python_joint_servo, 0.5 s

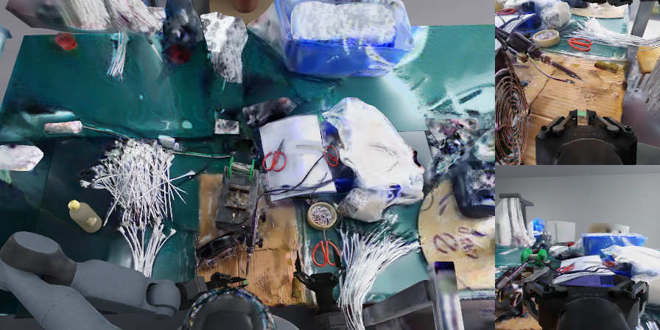R joints -124 69 31 134 11 17 11, 313 -228 157, 99 7 -10, 7 -100 -1, 103. L joints 156 40 -65 -128 -56 -4 -22, 246 -18 15, 25 -74 -62, -95 -31 -1, 16. Camera 9 -24 1273, 46 -1 -89, -3 -100 0
right.servo_j([-2.170, 1.209, 0.535, 2.341, 0.194, 0.302, 0.194])
right.gripper.move(0.103)
left.servo_j([2.729, 0.697, -1.130, -2.238, -0.977, -0.068, -0.385])
left.gripper.move(0.016)

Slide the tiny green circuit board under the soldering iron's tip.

left.servo_j([2.719, 0.741, -1.081, -2.239, -1.013, -0.121, -0.469])
left.gripper.move(0.029)
